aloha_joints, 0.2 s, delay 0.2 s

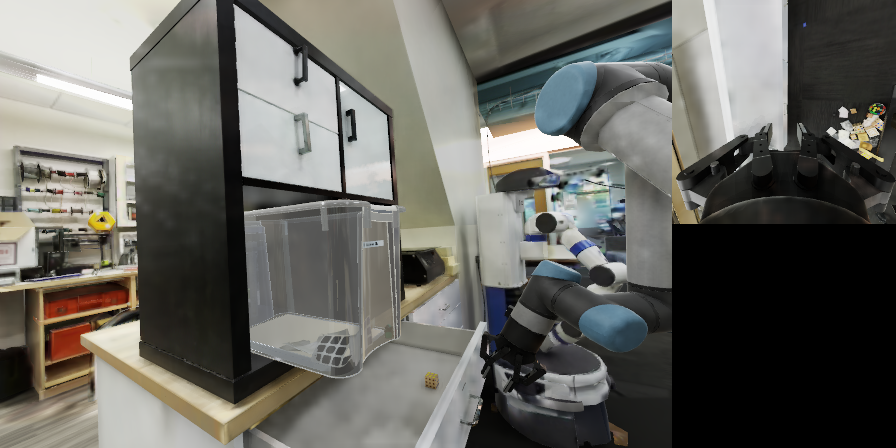R joints -231 -50 135 -194 -70 45, 468 -232 -87, 46 -2 -89, -89 4 -46, 40. Camera 398 527 281, 55 -83 4, -83 -55 -6
[-4.036, -0.866, 2.359, -3.393, -1.216, 0.779, 0.47]

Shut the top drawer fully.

[-3.996, -0.809, 2.294, -3.400, -1.226, 0.820, 0.47]
